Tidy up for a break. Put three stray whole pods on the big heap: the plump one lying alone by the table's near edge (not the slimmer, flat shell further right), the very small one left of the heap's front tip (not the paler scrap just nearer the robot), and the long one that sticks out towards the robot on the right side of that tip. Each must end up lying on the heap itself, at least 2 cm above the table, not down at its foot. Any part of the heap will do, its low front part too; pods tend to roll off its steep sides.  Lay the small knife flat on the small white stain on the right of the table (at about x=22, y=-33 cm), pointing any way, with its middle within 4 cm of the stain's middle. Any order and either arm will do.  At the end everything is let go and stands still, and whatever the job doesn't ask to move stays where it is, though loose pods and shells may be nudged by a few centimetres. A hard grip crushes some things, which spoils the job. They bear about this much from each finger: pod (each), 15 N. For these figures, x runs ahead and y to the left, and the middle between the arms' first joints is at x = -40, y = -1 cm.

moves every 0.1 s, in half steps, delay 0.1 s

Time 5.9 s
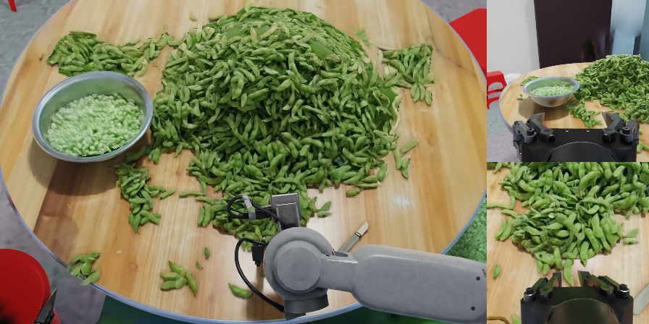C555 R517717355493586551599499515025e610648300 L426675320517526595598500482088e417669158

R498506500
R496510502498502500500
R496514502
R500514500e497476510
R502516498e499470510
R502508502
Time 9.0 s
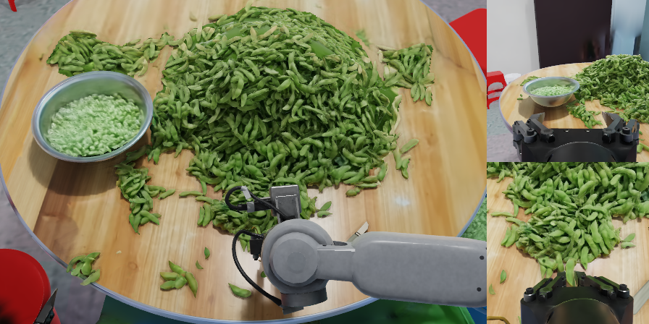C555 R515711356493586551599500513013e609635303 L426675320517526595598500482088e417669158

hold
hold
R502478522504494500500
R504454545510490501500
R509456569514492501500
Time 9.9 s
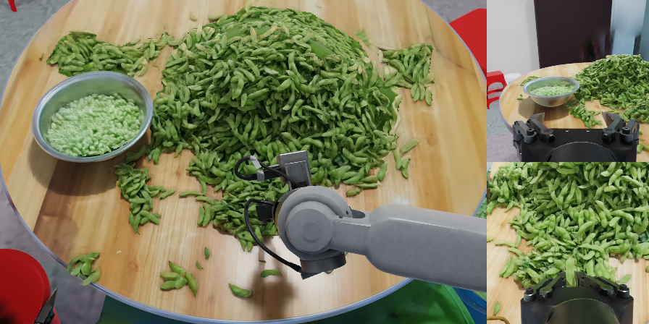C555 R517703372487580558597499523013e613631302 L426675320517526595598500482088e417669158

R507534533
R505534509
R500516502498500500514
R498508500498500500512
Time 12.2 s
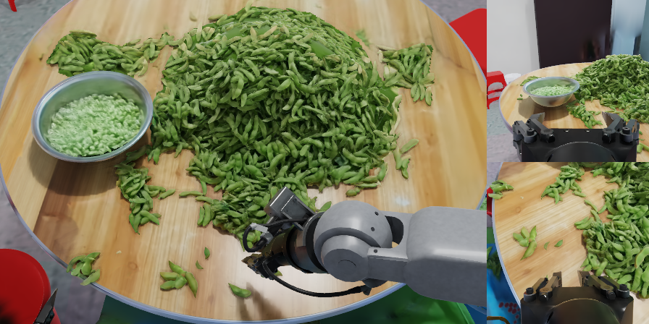C555 R504706343457585531555498583024e621618296 L426675320517526595598500482088e417669158

R491524465496478498500e483466508
R498522482498486498500
R499526488500488498500
R497526490498490498500
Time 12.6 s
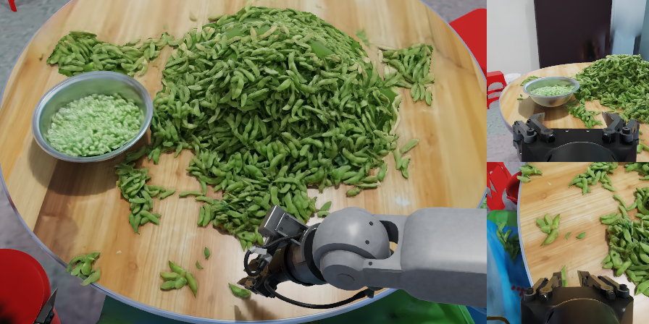C555 R502711336454586523542498591024e619613297 L426675320517526595598500482088e417669158

R499524490498492498500e477466510
R499516494e473452509
R504512498
R502514498
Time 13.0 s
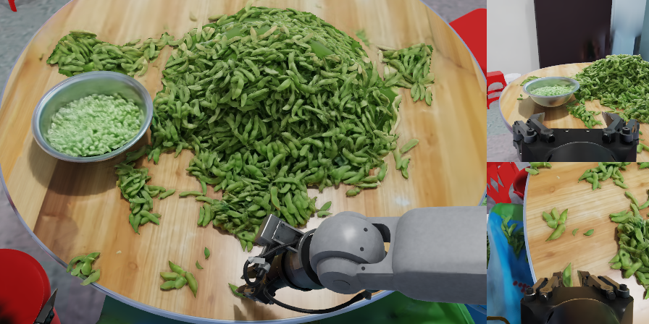C555 R502714334453586520537499593024e615609299 L426675320517526595598500482088e417669158

R500516496e479476506
R500518496e473466507
R504510500
R504504500
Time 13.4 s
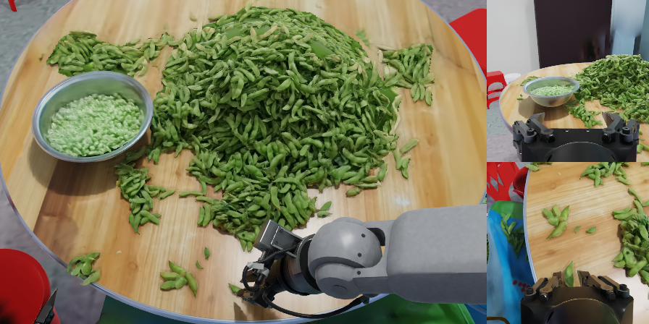C555 R501717334454586520537498593024e611605300 L426675320517526595598500482088e417669158

Re496490500
hold
hold
hold
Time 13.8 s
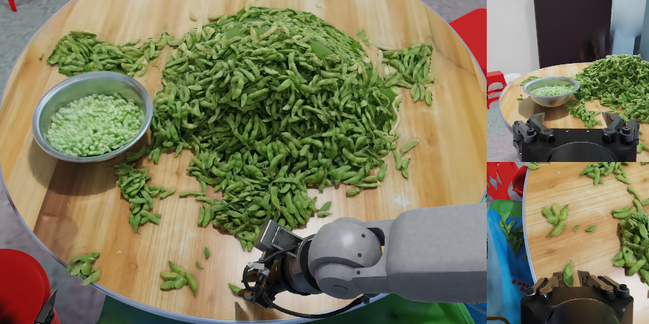C555 R502717334454586520537498593024e611604300 L426675320517526595598500482088e417669158

hold
R502506496498498500500
R503512494
R502514500
R500514500e481482506
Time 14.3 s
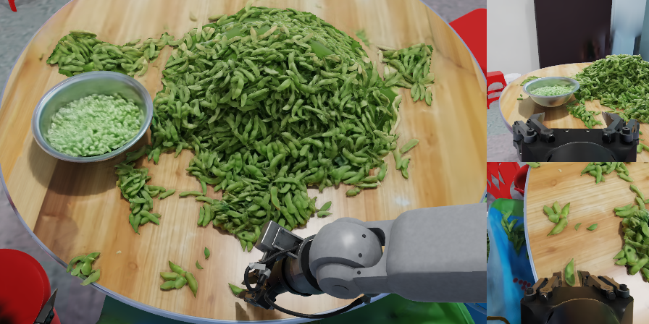C555 R502719333453587519536499593024e610604300 L426675320517526595598500482088e417669158

R502512502e477478506
R504510502
R502512502
R502514500
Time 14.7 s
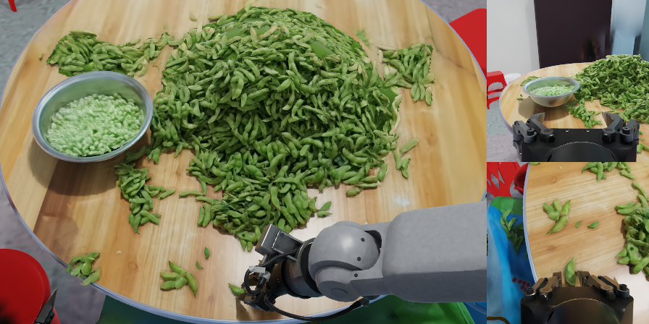C555 R501720333453586519536499593024e608602301 L426675320517526595598500482088e417669158

R504518498
R500500500500500500500
R500500500
hold
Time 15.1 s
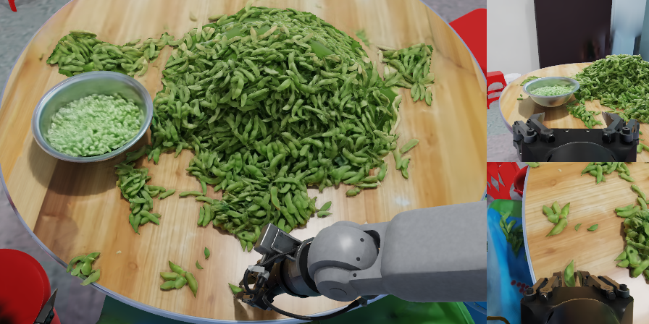C555 R501720334452586519536499593024e607602302 L426675320517526595598500482088e417669158

hold
R502500500500500500495
R502498500500500500495
R500498500500500500495
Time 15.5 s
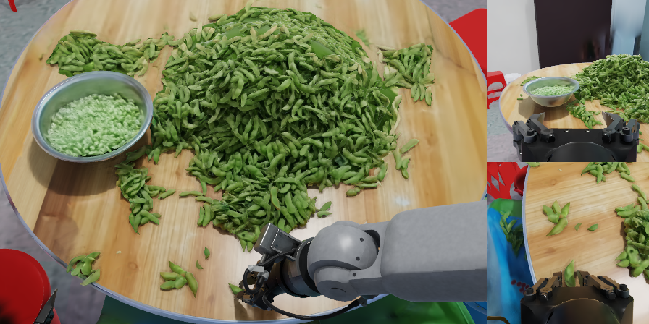C555 R501720334453586519536499593022e607602302 L426675320517526595598500482088e417669158

R500498500500500500495e494490499
R500498500500500500495e494490499
R500498502502500500495
R500498500500500500495
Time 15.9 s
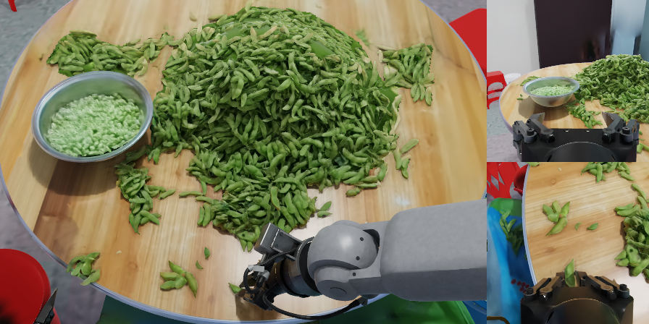C555 R501720334453586519536499593016e607601302 L426675320517526595598500482088e417669158

R498500500500500500495
R498500500
hold
hold
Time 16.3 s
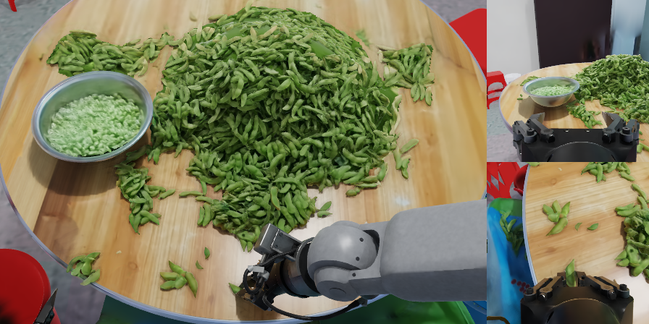C555 R501720334453586519536499593013e607601302 L426675320517526595598500482088e417669158

R500484500500500500508
R500470500
R500448500
R498436500
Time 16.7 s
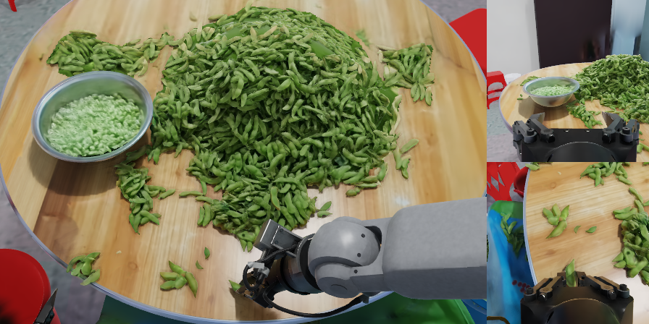C555 R501716334453586519537499593013e607599301 L426675320517526595598500482088e417669158

R498456502
R498486500e497482494
R502502496e494490499
hold
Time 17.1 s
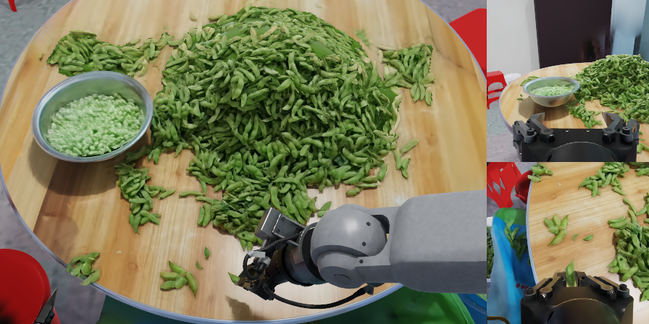C555 R501710334453586520537499593013e609594298 L426675320517526595598500482088e417669158

hold
hold
R504478517500496500500 L510504505496498500460
R509454535500494500500 L517510510492498499460
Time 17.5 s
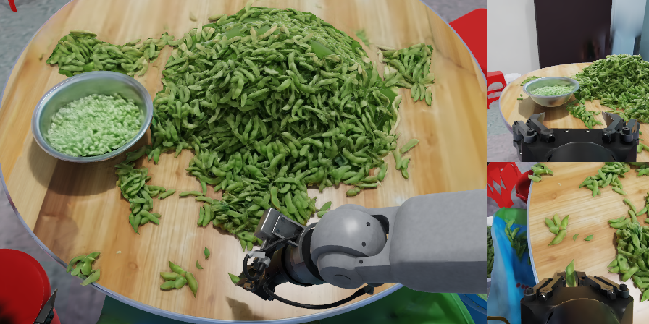C555 R501709334453586518536500593013e608593298 L426675320517526595598500483084e416669159

R508456543 L521504508494500499460
R509470551502496500500e485468492 L521506510494498501462e462472514
R514482562500494500500e476472500 L525510513492498501474e452462519
R522480585504496498500 L535514512490500501486
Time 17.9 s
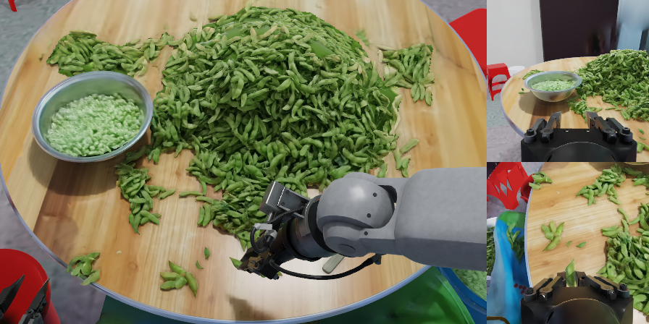C555 R502702341451586515531501595013e608589296 L428676322514531594599499485031e412667162

R516488558 L521510506494500499500
R513494556502496500500 L525506511494500499500e459470524
R514500564500494500500e473498513 L525512513490496499500e444456537
R522502583500496500500e468502517 L535516514488498501500
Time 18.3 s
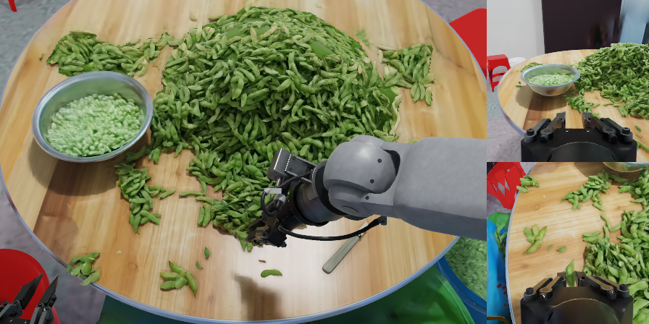C555 R505700352451586514528500596013e604587297 L432679324512536592599498488023e404663167

R516500558 L525510509492500501500
R516500560502498498500 L525506511494500501500e458462538
R514502564502494498500 L527512513492498499500e446446553
R520502580502494500500 L535516512488500501500
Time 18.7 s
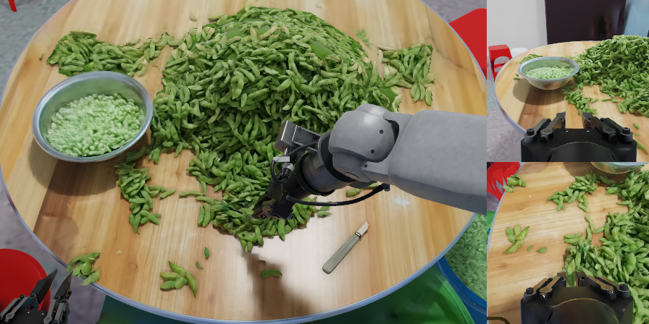C555 R507700364451586512524500597013e599588300 L437681326510542590599497490023e395657175

R516502558 L523510508492500501500
R518502558502498498500 L523506510494500501500
R516504564500494498500 L527514513490496499500e452430578
R520504578500496500500 L533512515490498501500e444400599
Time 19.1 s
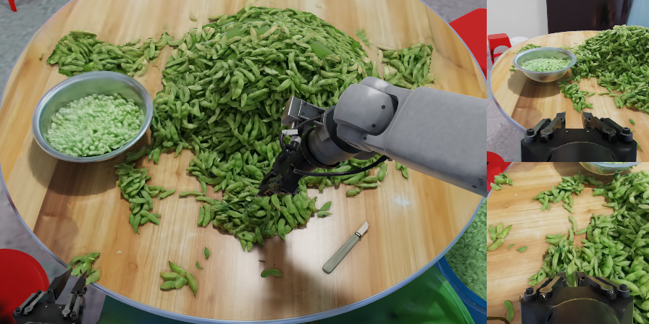C555 R510701375450586510520500598013e595593304 L441684329508548587600496493023e387646187

R521514576e477550526 L539518516486498503500
R519524570e480556524 L540522520484496502500
R508530541 L532528521481496508500e526256702
R504526519 L538532520479496508500e546364665
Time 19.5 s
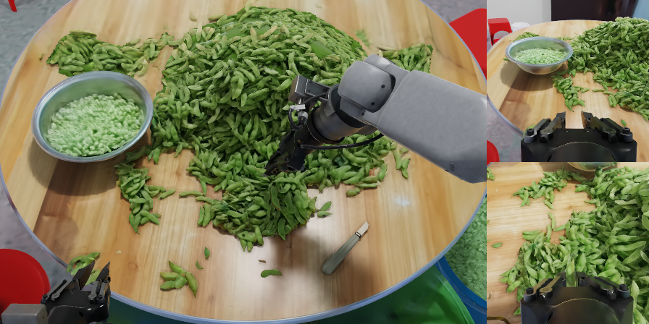C555 R514704388450586509519500598013e590601308 L449686332506556583600494497023e380611216

R502514504502500500514 L546526523482496502500
R500506502502500498512 L546520527484496500500
R498500502500500498508 L545520529484496502500
L543518528484496502500
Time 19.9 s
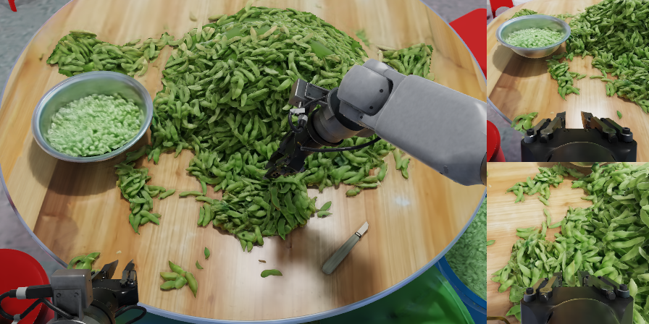C555 R514707389450586510519500598024e589603309 L457692336502567574600495502023e390592243

L543518528484494500500
L543518528484494500500
R511478491502492500500 L545518529486496501500
R520456482502484498500 L543518528486494501500
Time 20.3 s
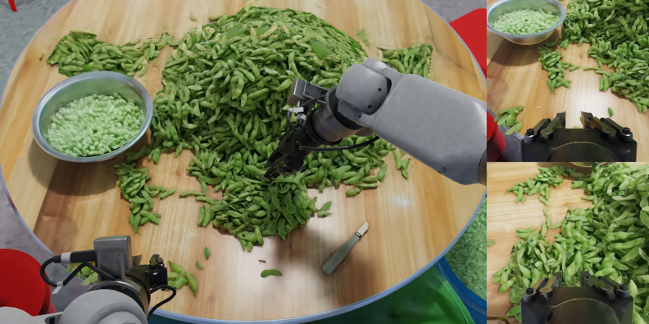C555 R514706389450586509518499598025e589603309 L465697341498576565600496507023e399589259

R537464470502472496507 L542522526484494500500
R547486456503464494507 L543520528484494500500e535524556
R555506449501462492505e531498491 L539522528484494500500e527536553
R551508449501462492500e529502491 L542526526484494498500
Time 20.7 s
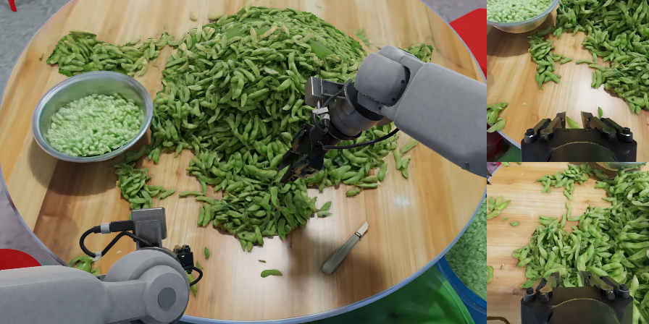C555 R522701382452588500496497600030e592598307 L473701345495583555599498512023e408590271

R545508450501462494500 L536526524486494499500
R550510447501462494500 L530526521486494499500e520546540
R553508451503462494500 L524528518488494501500e509560535
R553510449503462492500 L527530515488494499500
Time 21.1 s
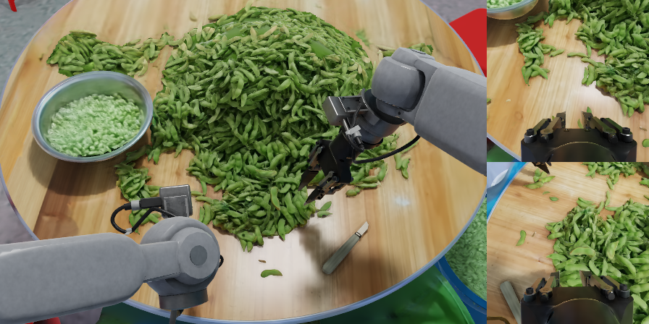C555 R532703372458590489468497595031e597598305 L479707349493589546599500516023e413597280

R552510447501462492500 L525528511492498497500
R552510447501462494500e523498488 L517526514e502550518
R549520453501462494500e523504492 L513526509e495560514
R538522458501466494500 L514524501
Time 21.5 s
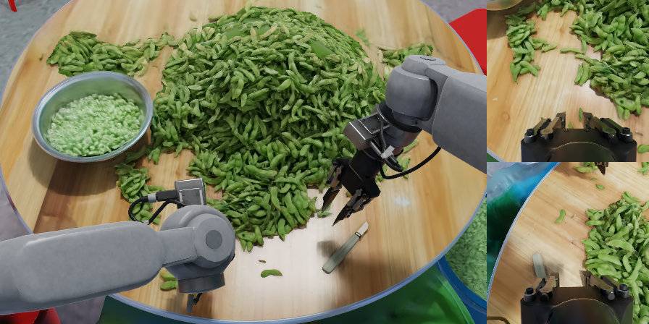C555 R544705362467592480443498582031e601597303 L483712351493590542598500518023e415605285

R521520470500476496500 L508514503
R518524480500484498500 L506510505e496536504
R514526485500486498500 L506508505e494542503
R514528485500488498500 L506510501
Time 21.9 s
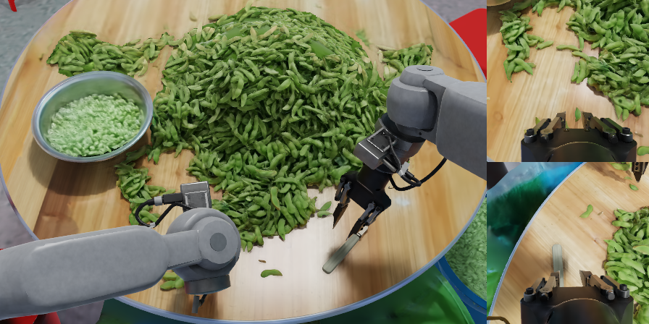C555 R549709357473593476430498571031e602597302 L485715352493590542598500518023e415612286

R509522489500490498500 L504506502
R505516490500494498500 L502504502
R505516492 L502504502e496528502
R503516494 L502504502e496532502
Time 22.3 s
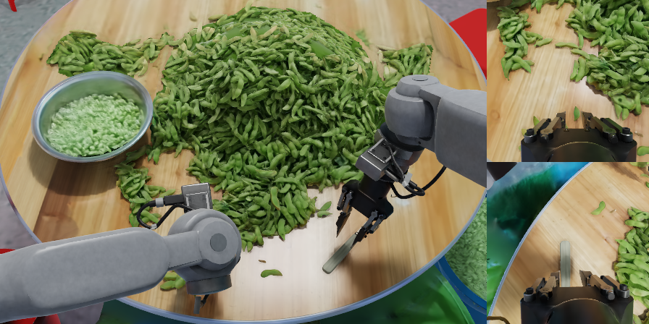C555 R550713355476594475426499567031e603599303 L485716352493590542598500518023e414615286

R503518494e510520503 L502508498
R502518496e512522501 L502506502
R500514496 L502504502
R500506498
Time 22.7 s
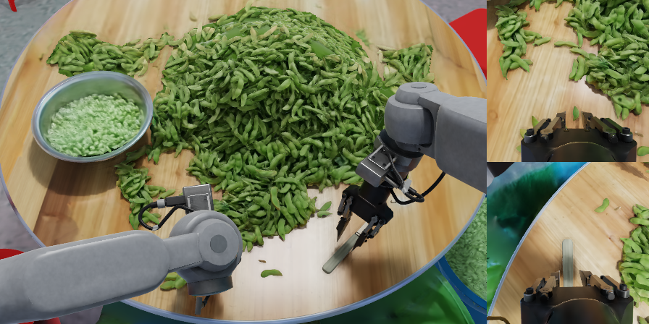C555 R551716354476594475426499567031e604601303 L485717352493591542598499518023e413619286

hold
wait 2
R504506502 L504504502498500500500
R508510503 L506510503
R508510503 L506510501
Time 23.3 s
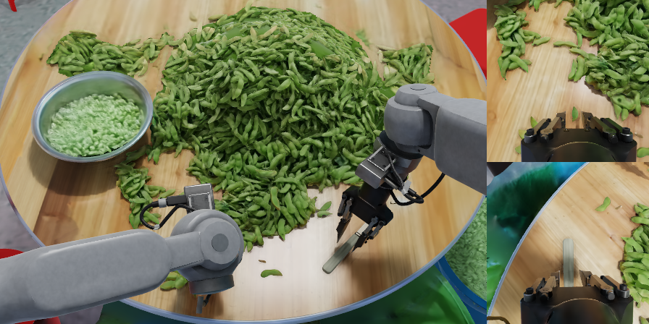C555 R551717354476594475426499567031e604602303 L486718353493591541598499518023e414619286

R504510500 L504510498
R502510500 L502510500
R502508498 L500512500e500522502
R502504500e506514501 L498514500e500524500
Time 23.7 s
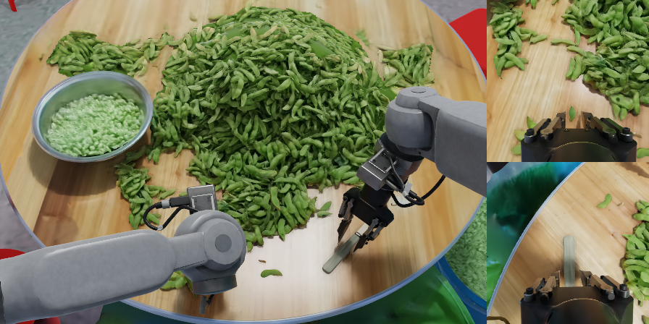C555 R552719354476594475426499567031e604603303 L487719353493591541598499518023e415621287

Re506512501 L498514498
L496512500
L496514498
L500500500
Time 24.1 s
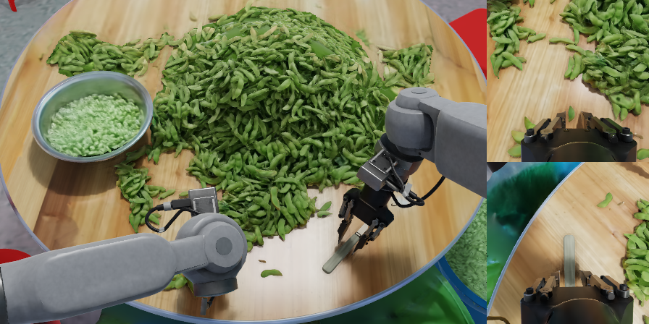C555 R552719354476594475426499567031e605604303 L487721353493591542598499518023e415623287

L500500500500500500500
hold
hold
R500506500 L498500498500500500495
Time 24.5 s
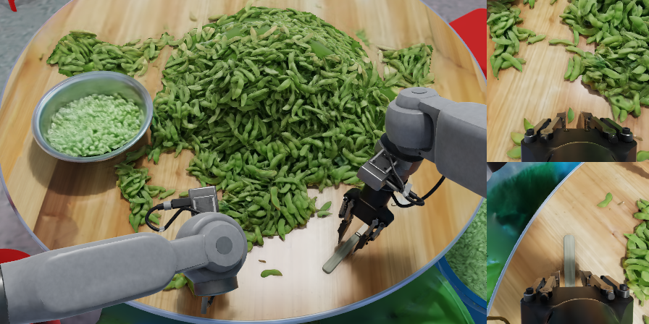C555 R552719354476594475426499567031e605604303 L487720354493590542598499518022e415623287

R500510500 L498498498500500500495
R498508500500500500495 L498498498500500500494
R498504500500500500495 L498498500500500500494
R500500500500500500494 L498498500500500500494
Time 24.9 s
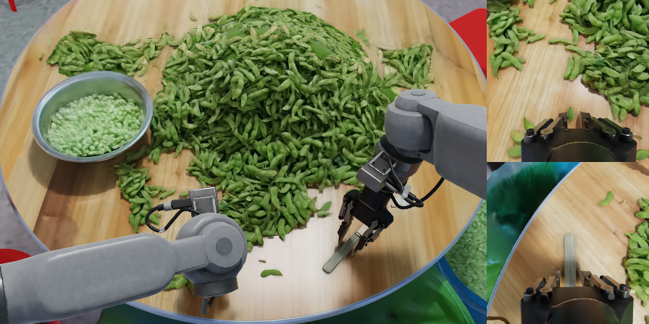C555 R552720354476594475426499567029e605605304 L488721353494591542598499518017e415623287

R500500500500500500494 L498498500500500500494
R500500500500500500494 L498500500500500500495
R500500500500500500494
R500500500500500500494
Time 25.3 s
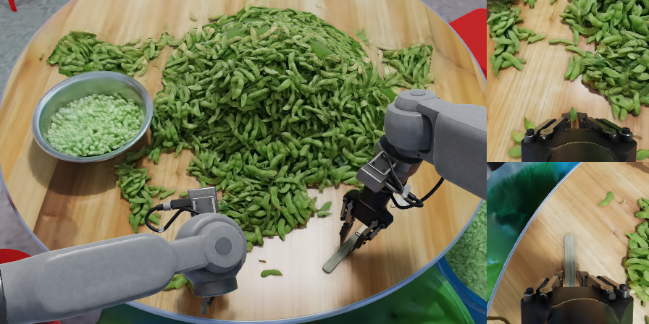C555 R552720354476594475426499567021e605605304 L487720353494591542598499518009e415623287

R500500500500500500494
R500500500500500500494
R500500500500500500494
R500500500500500500495
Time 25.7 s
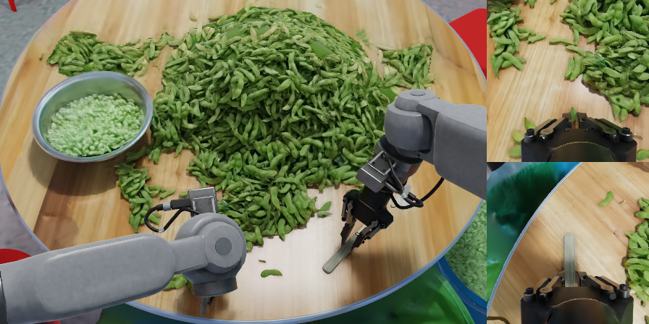C555 R552720354476594475426499567017e605605304 L487720353494591542598499518008e414623287

R500500500500500500495
R500486500500500500507 L500484500
R500470500 L500470500
R498448502 L502446504
